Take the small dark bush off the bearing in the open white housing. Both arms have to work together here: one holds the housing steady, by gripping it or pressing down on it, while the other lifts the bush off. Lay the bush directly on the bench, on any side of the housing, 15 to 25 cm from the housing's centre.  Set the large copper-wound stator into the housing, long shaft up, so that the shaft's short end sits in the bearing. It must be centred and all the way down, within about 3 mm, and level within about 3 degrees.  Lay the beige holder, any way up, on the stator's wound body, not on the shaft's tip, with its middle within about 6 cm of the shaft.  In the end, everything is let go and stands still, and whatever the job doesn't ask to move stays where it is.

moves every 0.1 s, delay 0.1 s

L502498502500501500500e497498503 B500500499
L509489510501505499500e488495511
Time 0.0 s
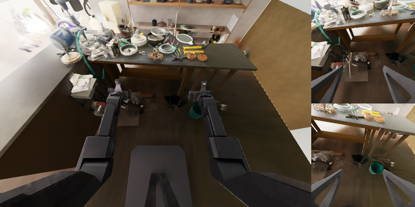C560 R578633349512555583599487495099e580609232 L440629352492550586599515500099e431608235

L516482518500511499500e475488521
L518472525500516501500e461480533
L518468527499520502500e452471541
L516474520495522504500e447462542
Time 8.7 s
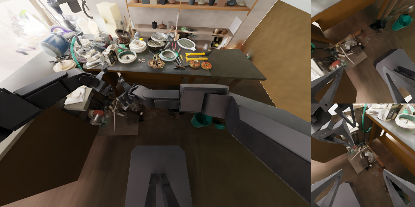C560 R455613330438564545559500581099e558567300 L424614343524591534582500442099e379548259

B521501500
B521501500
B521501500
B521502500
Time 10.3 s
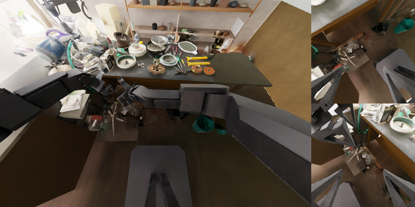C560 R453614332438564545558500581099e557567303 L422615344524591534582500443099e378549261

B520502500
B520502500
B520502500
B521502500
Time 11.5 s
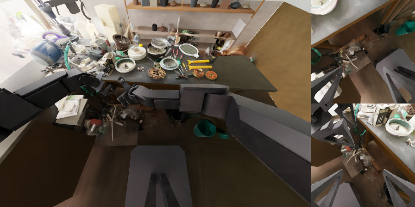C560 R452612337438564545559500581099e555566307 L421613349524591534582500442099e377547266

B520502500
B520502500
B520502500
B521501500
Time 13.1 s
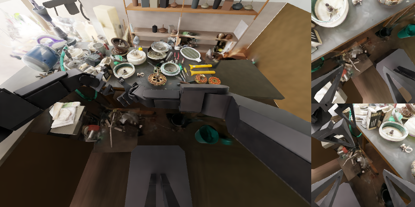C560 R450616335438564545559500581099e554569304 L419617347524591534582500442099e375551264

B521501500
B521502500
B521502500
B521502500
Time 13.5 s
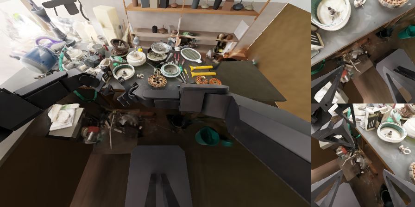C559 R453613333437564544558500582099e557566304 L422613345524591534582500443099e379547261

B521502499
B521502500
B520502500
B520502500
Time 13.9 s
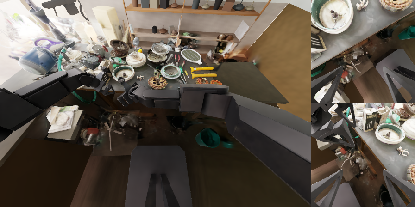C560 R454617331438564545559500581099e558570300 L424618343524591534582500442099e379552260

B520501500
B521501500
B521501500
B521501500
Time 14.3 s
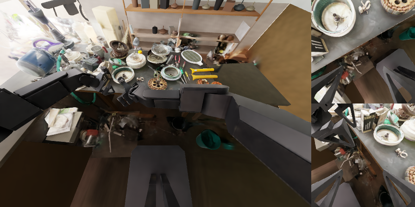C560 R452613332438564546559500580099e556566301 L422614345524591534581500442099e377548262

B521502500
B521502500
B521502500
B521502500
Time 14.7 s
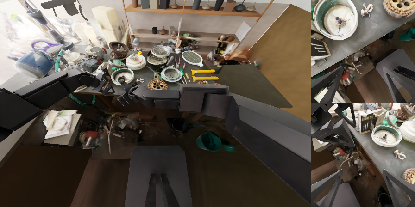C560 R453612335438564546560500580099e557565303 L423613347525591534581500441099e377546264

B521502500
B520502500
B520502500
B520501500
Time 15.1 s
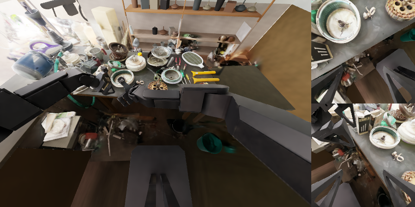C560 R452613331438564545559500581099e556566300 L421614344524591534581500442099e376548261

B520501500
B521501500
B521501500
B521502500
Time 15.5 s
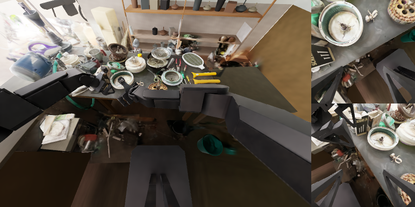C560 R453614334438564545559500581099e557567304 L423614346524591534581500442099e378548263

B521502500
B521502500
B521502500
B521502499
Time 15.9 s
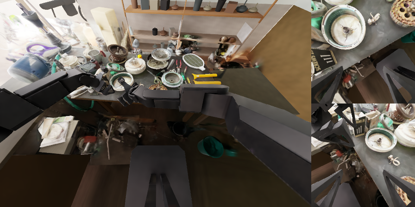C560 R452612334438564545558500581099e556565304 L422613346524591534582500443099e378546262

B521502500
B521501500
B520501500
B520501500
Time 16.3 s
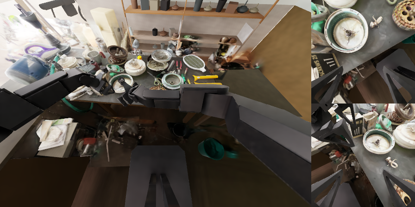C560 R452611334438564546560500580099e556564303 L422611347525591534581500441099e376545264

B520501500
B521502500
B521502500
B521502500
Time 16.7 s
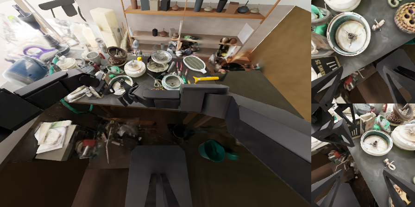C560 R453613334438564545559500581099e557566304 L422614347524591534581500442099e378548264

B521502500
B521502500
B521502500
B521502500
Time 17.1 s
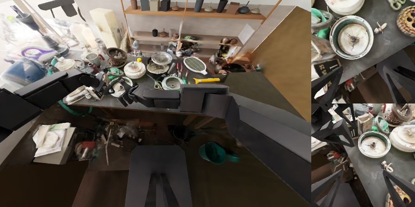C560 R451613331439564546560500580099e555566299 L421614343525591534581500441099e375548261

B521501500
B520501500
B520501500
B520501500
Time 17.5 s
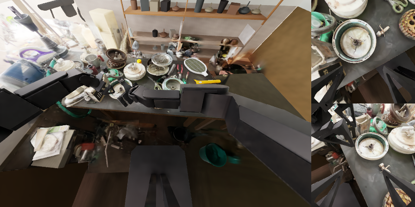C560 R452613333438564545559500581099e556567303 L422614345524591534582500442099e377548262

B521502500
B521502500
B521502500
B521502500
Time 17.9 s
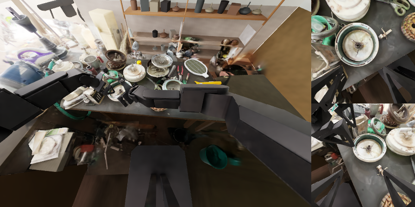C560 R455609335438564545559500581099e559562305 L425610347524591534582500442099e380544264

B521502500
B521502500
B521502500
B521501500
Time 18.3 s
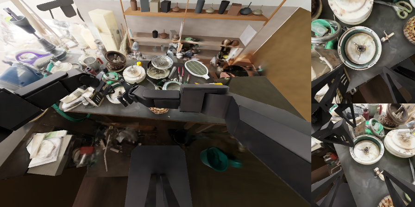C560 R452611334438564545559500581099e556564304 L421612346524591534582500442099e377546263

B521501500
B520501500
B520502500
B520502500
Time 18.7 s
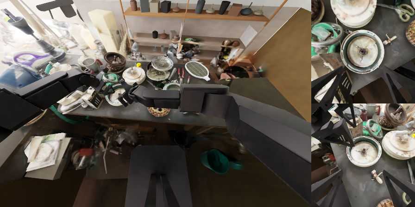C560 R454612331438564545559500581099e558565301 L423613343524591534582500442099e379547260

B516502500
B511501500
B506501500
hold
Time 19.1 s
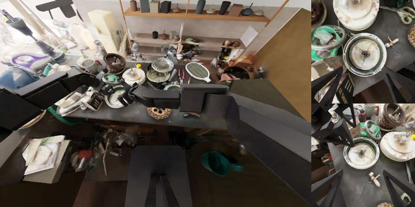C559 R452609331438564545559500581099e556562301 L421610343524591534582500443099e377543260

hold
hold
R495512500499500500460 L502508500500500500460
R491523501499500500460 L503515500501500500460
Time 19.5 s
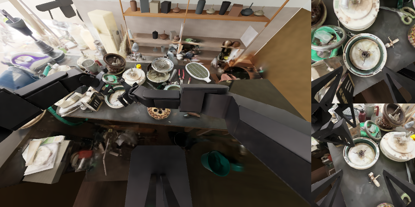C559 R451609331437564545558500581093e555562301 L421610343524591534582500443092e377544260

R489535502499501499460 L504525498500500501460
R490543500498501498475 L508530498498501500481
R493540500498501498491 L509533494497501500500
R496532503 L506536495
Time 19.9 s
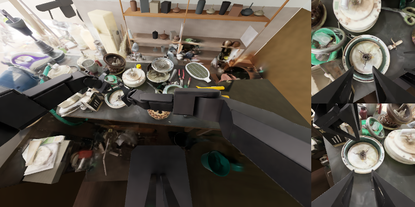C559 R446619332437563545558501581041e549566298 L422615345524590537582502442045e379546261

R498526503 L506537497
R499524502 L507535498
R500523500 L507531497
R500519499 L505525498
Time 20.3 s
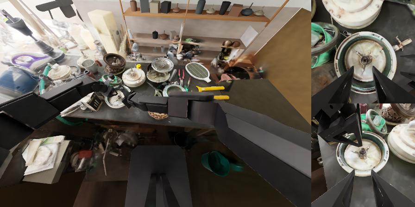C559 R444627334437563545559500581040e544568296 L425625346524590537582502442045e382551264

R501515499 L503524499
R501510498 L504518497
R501509497 L504517497
R500509496 L503516498
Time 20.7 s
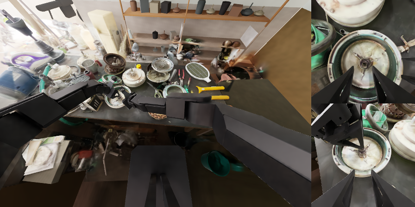C559 R444631335438563546559500581040e542569295 L426631348524590537582502443045e385554267

R500509496 L504517498
R500508496 L505514498
R500509496 L504512498
R501511496 L503512499
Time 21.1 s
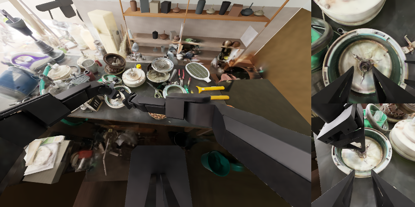C559 R444631335437563546559500581040e542569295 L426634348524590536582501443045e387555268

R502512496 L504512499
R503513496 L505512499
R500500500500500500500 L500500500500500500500 B500500500
R500500500 L500500500
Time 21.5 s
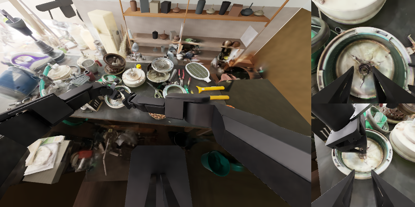C559 R443631335436562546559500581040e541569295 L427637349524590536582501443045e388557269

hold
L501503498
R500502499 L501503497
R500503499 L501504496
R500506499 L501506495499501500500
R501508499 L502507495
R502510499 L501507495498501500500
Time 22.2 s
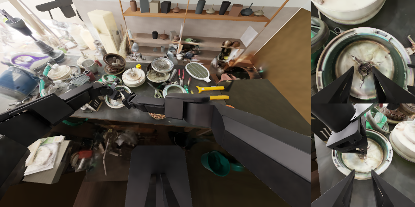C559 R443631335436561546559500581040e541569295 L427637349524590536582501442045e389557269

R503511498 L501508494
R503510498 L502507496
R504510498 L503505496
R504510498 L503505497
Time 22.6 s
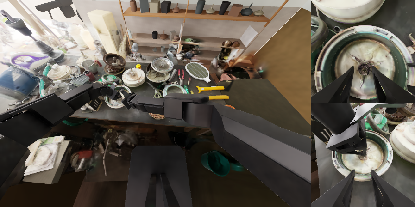C559 R442631335435561546558500581040e540569295 L426638349524590535582501442045e389557269

R504510498 L504504497
R505510498 L504505497
R505510498 L504504497
R505510498 L503504497
R505510498 L501503497
R505510498 L500503497
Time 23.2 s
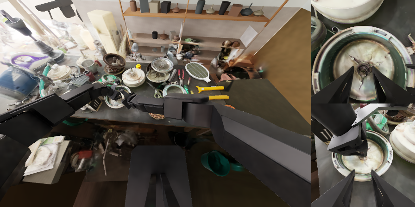C559 R442631335435561546558500581040e540569295 L427638348524590535581500442045e389557269

R505510498 L500502498
R505510498
R505510498
R505510498
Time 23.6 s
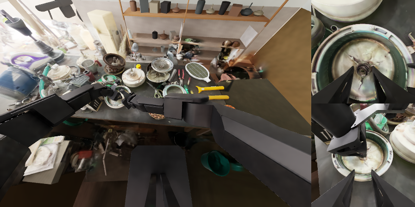C559 R442631335435561546558500581040e540569295 L427639348524591534581500442045e389557269

R505510498 L500500500500501500494
R505510498 L500500500500501500494
R505510498 L500500500500500500488
R505510498 L500499501501500500488
R505510498 L501499501500500500488
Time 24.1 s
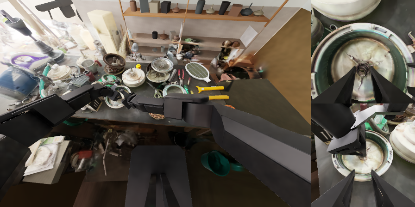C559 R442631335435561546558500581040e540569295 L427639348525591534581500441033e389557269

R505510498 L501499500500500500488
R505510498 L501499500500500500488
R505510498 L501498500500500500488
R505510498 L501499500500500500494
